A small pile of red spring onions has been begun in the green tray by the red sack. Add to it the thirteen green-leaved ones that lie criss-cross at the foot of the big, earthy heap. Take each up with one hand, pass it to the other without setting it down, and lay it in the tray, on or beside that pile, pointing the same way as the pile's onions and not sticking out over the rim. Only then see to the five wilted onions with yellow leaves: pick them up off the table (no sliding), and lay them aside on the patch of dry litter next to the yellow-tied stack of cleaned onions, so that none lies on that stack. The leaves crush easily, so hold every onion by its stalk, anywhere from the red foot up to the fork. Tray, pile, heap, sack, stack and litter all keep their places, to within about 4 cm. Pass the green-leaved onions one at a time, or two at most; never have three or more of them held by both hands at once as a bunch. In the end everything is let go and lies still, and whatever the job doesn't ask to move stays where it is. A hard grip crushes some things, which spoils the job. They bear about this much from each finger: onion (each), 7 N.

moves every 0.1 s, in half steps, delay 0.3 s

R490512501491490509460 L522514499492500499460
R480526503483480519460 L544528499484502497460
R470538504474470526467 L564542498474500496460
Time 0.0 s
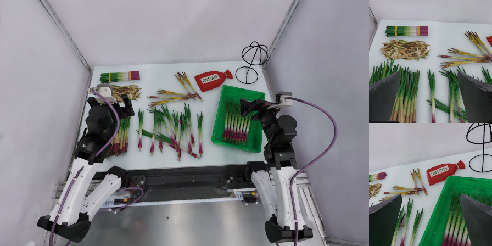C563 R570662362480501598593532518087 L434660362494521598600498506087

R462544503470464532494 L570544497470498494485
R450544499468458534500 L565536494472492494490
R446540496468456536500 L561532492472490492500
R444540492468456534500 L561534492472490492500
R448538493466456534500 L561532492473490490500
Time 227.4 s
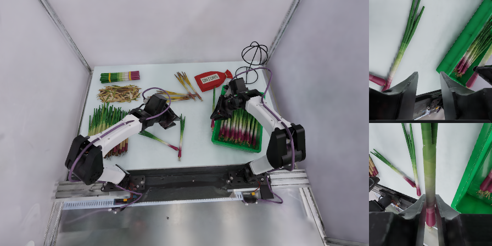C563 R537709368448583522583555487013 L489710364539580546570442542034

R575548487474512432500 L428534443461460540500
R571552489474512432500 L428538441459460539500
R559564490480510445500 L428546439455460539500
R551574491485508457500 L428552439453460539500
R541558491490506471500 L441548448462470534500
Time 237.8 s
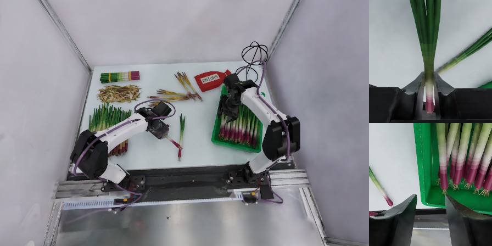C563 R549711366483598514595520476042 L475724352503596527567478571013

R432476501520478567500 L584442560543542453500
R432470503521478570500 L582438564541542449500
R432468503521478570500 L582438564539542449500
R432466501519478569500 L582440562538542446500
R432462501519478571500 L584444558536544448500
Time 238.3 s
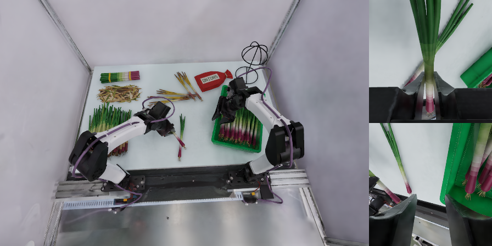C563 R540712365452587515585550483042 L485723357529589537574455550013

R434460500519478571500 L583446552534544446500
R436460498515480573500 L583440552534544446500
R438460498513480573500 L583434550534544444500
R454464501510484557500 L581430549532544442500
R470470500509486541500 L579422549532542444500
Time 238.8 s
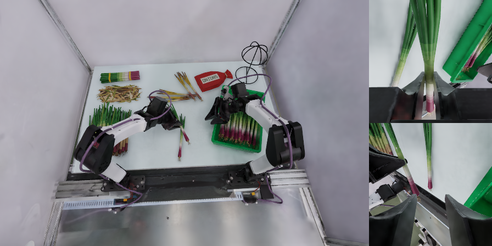C563 R530711365425565514565576492042 L496720366556574536569434530013

R484474499510490527500 L569414545531536450500
R490478493509492519500 L561408542531528458500
R495486492505492514500 L554410538530520466500
R497490488503492514500 L548420535528516474500
R497490490503494512500 L542430533524512478500
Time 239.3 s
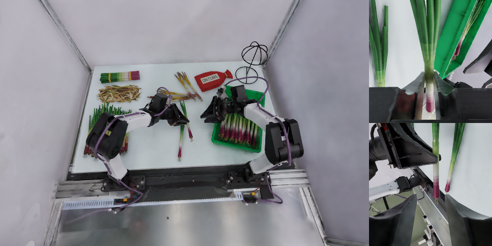C563 R524708366412547512547588498042 L505721371577559526556419517013

R499494492503496508500 L538436529521510481500
R500492498 L538438527521510481500
R500492500 L538438527521510481500
R502494502 L534438526519508481500
R502496500 L531440522519508483500
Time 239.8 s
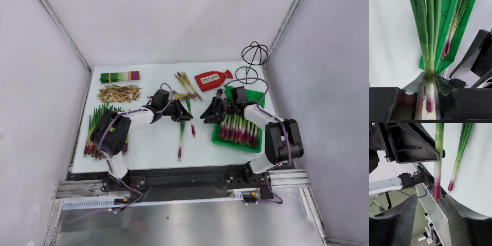C563 R523708365410542510542591500042 L509717374582552524551415511013

L527440518519508483500
L525440516519506483500
L525442516519506485500
L523442516519506485500
L521448513517506485500
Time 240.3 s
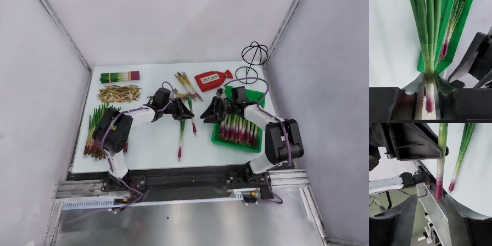C563 R523707365409540510541591501042 L511717376583550524550414510013

L518460507513504489500
L510476501507504492500
L506486498
L502490498
L500494498
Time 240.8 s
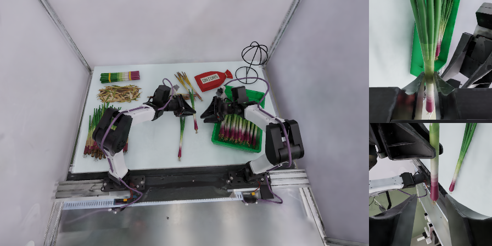C563 R523706365409540510541591501042 L513711378586544525545411503013

hold
hold
hold
R486510505500498498500
R473516510
R471516512
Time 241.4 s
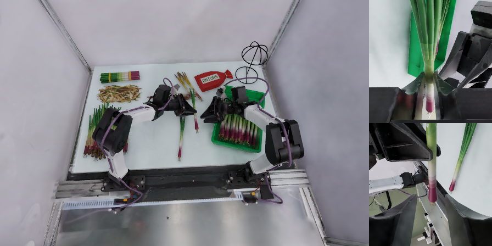C563 R523706365409540510541591501042 L514710378587542525543410502013

R467520514
R467522516502500500500
R469520516
R471522512
R473522510 L498504500
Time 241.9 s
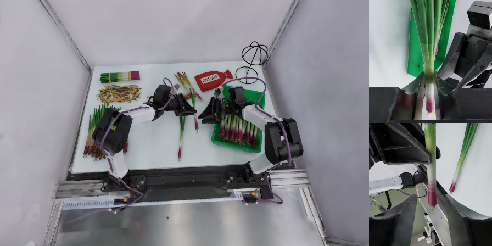C563 R520707365409541509541591501042 L514710378587542525543410502013

R475524508 L498506500
R475524508 L498504500
R475526508500500500500 L500504500
R481524509
R487520507
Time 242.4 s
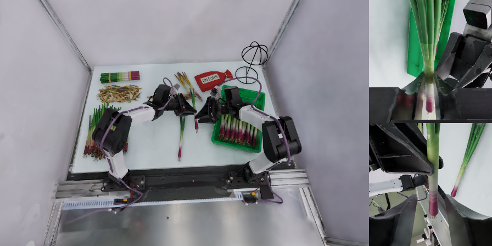C563 R516708365409540509541591502042 L514709378587542525543410502013

R491518507
R492516505
R494516506
R494516504
R494516504
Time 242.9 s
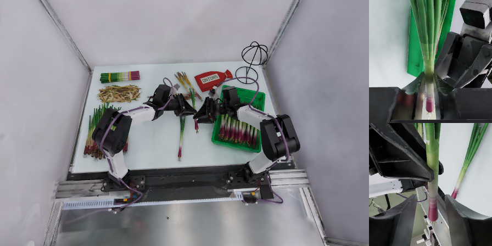C563 R514709366409540509540592502042 L514709378587542525543410502013

R496512502
R498504502
hold
hold
hold
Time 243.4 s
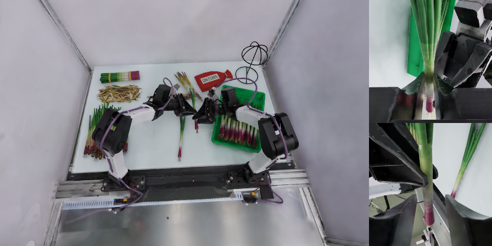C563 R514712366409540509541591502042 L514709378587542525543410502013

hold
R498496498
R496492498
R496492500500500500469
R498492500502500500469
R500492500502500500478
R500494500
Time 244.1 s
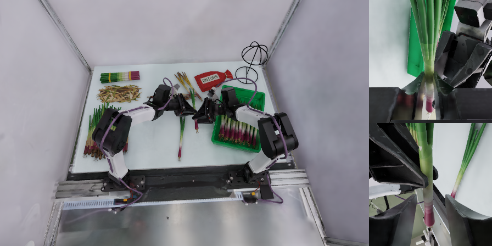C563 R513712366409540509541591502038 L514710378587542525543410502013

R500494500
R500494502
R500494502 L500500500500500500522
R500494500 L500500500500500500522
R500494500 L500500500500500500516
R500492500
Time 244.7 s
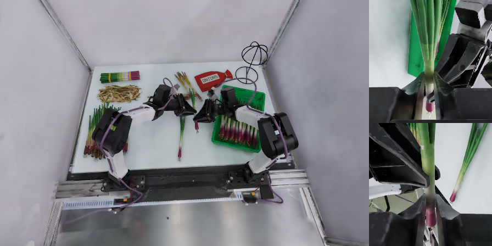C563 R513712366409540509541591502013 L514710378587543525544410502015

R500492498
R500492498
R500492500
R500492500 L476490496
R498494502 L454482493
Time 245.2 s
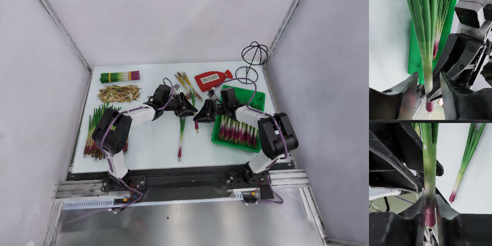C563 R513712366409541509541591501013 L514710378587543525544410502034

R524496500502500498500 L445486482499502516500
R550498497500500494500 L440492470498504532500
R578498495501504480500 L447506460497508546500
R595498494500508466500 L455518459496508554500
R599500489499510456500 L457528455496508560500
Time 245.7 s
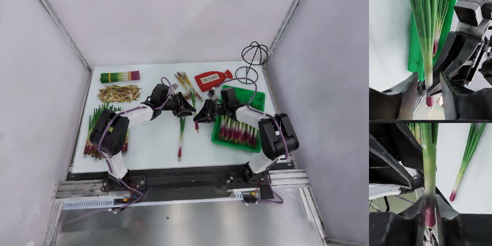C563 R514711366410542509542591501013 L511708377586545524545411502034

R601510485497510448500 L457538447494508564500
R608522479492512443500 L460540441494508566500
R614528479488514439500 L458536445496508566500
R616528478486514439500 L453534449498508566500
R616524478488512439500 L451534451498508566500
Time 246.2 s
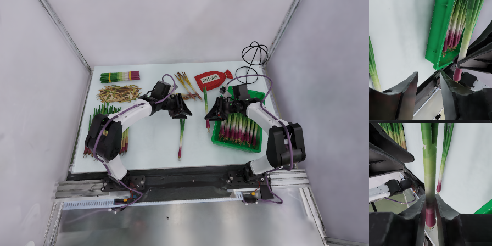C563 R529708366420557517558581501013 L506709371572567520568427501034

R616520478486512439500 L449540453498506566500
R618520480486512439500 L449546453497506568500
R618518480484514439500 L449554455495506570500
R620516480484514439500 L449560459495506570500
R620516478482514439500 L446562464495506572500
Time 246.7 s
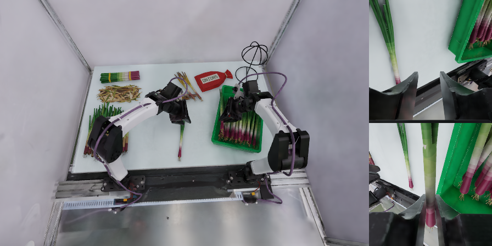C563 R548709364444581520581558492013 L504711363548586518588452497034

R622514478482514439500 L444562466497506572500
R620526480480514441500 L446570472498504560500
R616536480478514440500 L447578476499502550500
R587536484479512455500 L451564485498498536500
R565550486482508467500 L455548489498498528500
